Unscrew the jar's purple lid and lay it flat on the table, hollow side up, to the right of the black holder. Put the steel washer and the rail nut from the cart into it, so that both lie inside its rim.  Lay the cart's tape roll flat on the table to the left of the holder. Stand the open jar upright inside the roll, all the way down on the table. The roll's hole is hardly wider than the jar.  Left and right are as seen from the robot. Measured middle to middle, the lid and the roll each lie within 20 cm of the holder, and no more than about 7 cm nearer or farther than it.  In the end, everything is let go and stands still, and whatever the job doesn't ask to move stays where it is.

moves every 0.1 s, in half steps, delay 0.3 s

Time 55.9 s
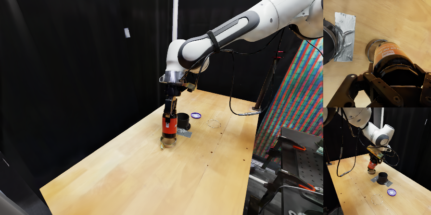C529 R508589372490592463472462412071e622484363

hold
hold
hold
hold
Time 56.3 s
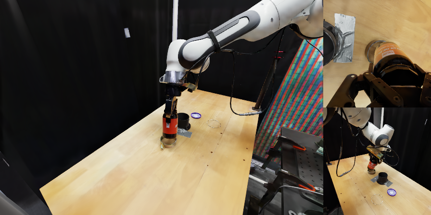C529 R508589371490592463472462412071e622484362

R497504501
R497508501501502503490
R499514504503504505490
R498518506503504505490
R501518504503502505490
R501518504501502504490
R499518504503502505490
R499516504503502505490
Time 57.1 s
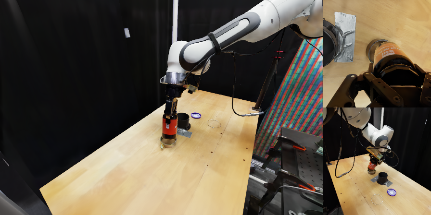C529 R508591372488593464471462412071e623484363

R497516503503502505490
R497516503
R499512504505500504490
R498510506508500500490
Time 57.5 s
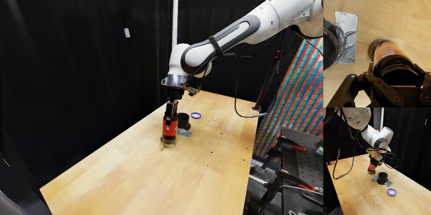C529 R509593372486593465471462412071e623484363

R500508508511500499490
R500506513516498497490
R502504515518498495490
R501504517521500494490
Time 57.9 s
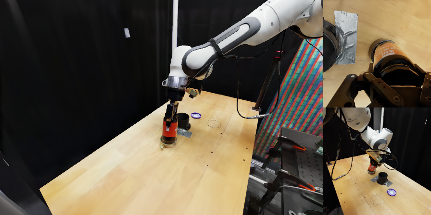C529 R509595372484593466471462412071e624483363

R500506515521500494490
R500508513523502493490
R499508510523502493490
R499508510523502493490
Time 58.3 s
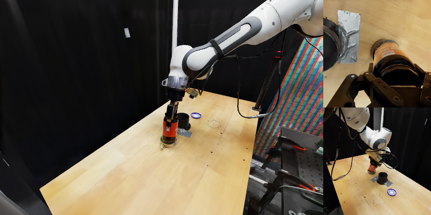C529 R509595373485594469471466410071e623483362

R499508510523502493490
R501508511523502493490
R501508511523500493490
R499508510525500493490
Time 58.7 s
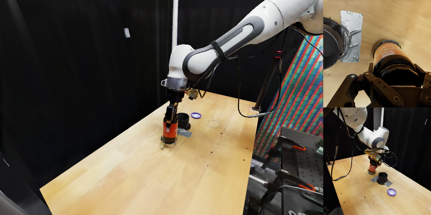C529 R509596373488596476471473408071e622481360

R498508508527500494490
R496510505527502494490
R495512503530502493490
R495512503530502493490
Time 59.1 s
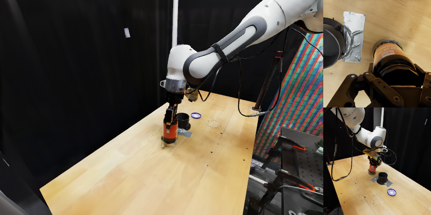C529 R509596372490598482470480407071e620481357

R495514503527500494490
R494514505525500495490
R496514507518500497490
R496514511515500498490
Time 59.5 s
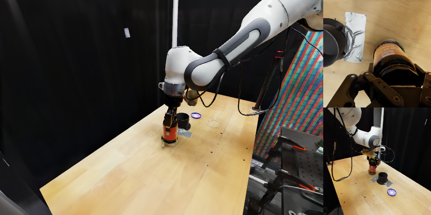C529 R509598371493599492469490405071e618480353

R498512514513500500490
R498510514511500499490
R500510515511500499490
R500510513511500499490
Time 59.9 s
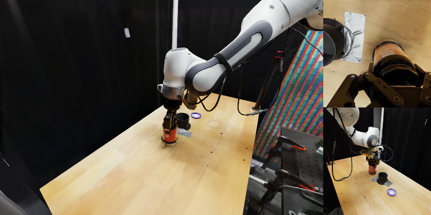C529 R508599370495600496469495405071e616480351

R498510512511500499490
R500510508509500499490
R501510504
R501508504
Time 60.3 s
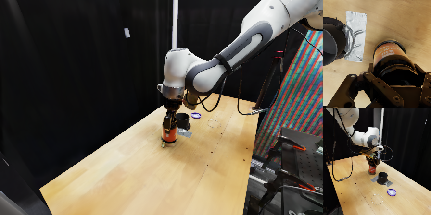C529 R508599371494600498469497405071e616480350

R503508505
R503508503
R503508503
R501508503
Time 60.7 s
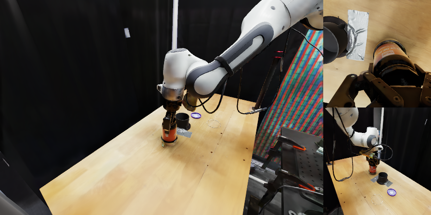C529 R508600371495600502469500405071e616480349

R501508503498500499514
R501506503498500499513
R501506503498500499513
R501506498498500499507
R496494492
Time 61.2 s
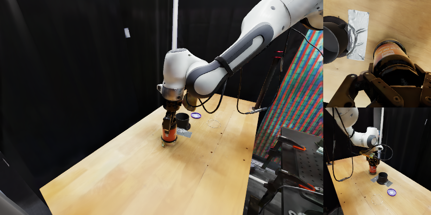C529 R508600372495600502469500405074e616480349

R495486490
R495468490
R495450490
R497426491
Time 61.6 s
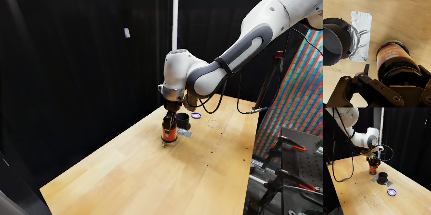C529 R509600373495600502469501405084e616480349

R501406490
R517386486
R531374480494500494500
R561378465491502489500
R587388450488502486500
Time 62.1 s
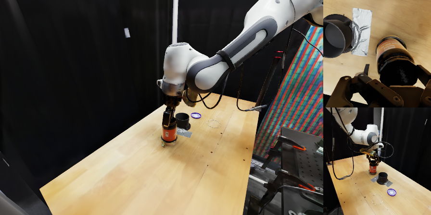C529 R507593373493600503469501405084e618477348

R619424420486504477500
R641454398482504471500
R655490375480508464487
R658512363477510459487
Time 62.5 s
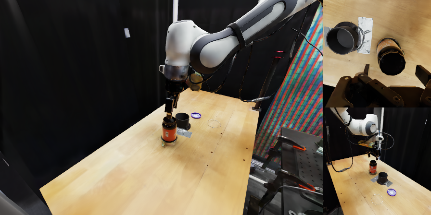C529 R512578371497600502467501406084e624469345

R658526359478514457479
R652534357476514457488
R646536357476516457479
R641538358476516455486
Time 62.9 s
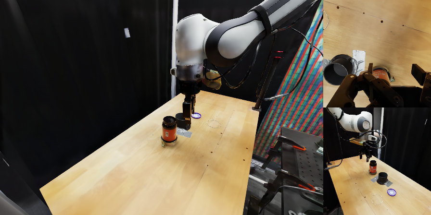C529 R531578356513599494464500407072e630462340

R637540359478516455481
R632542359478516457486
R626546359478514462494
R624550361480514464500
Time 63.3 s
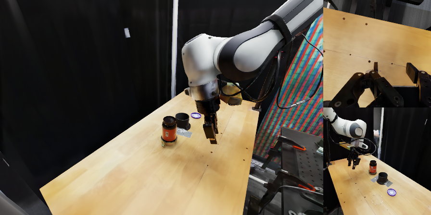C529 R552587338534593483457499410051e631460338

R614550370484510472500
R604550377487508481500
R584548392490506491500
R572544405495506496500
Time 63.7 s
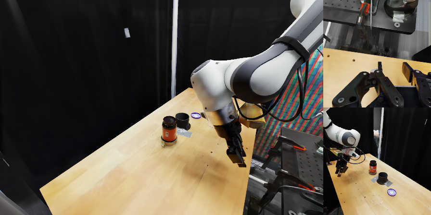C529 R571596320549583474452501412041e630461337

R558536422496506499500
R546530433496506501500
R531520447496506501500
R522514457496504501500
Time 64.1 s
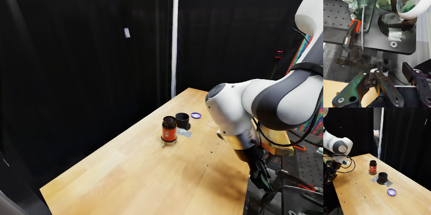C529 R585605306554579471451502413041e628461336

R508504467496504501500
R498498472496504501500
R493494475496506501500
R491492476496506501500
